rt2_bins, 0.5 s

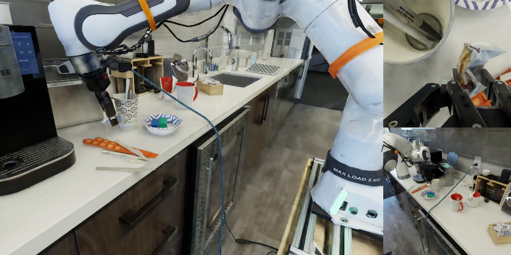R 656 208 61, -9 -25 -96, -90 44 -3, 32. Camera 87 641 336, 48 -78 -40, -84 -54 5

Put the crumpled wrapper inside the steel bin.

0 128 127 127 128 128 127 254
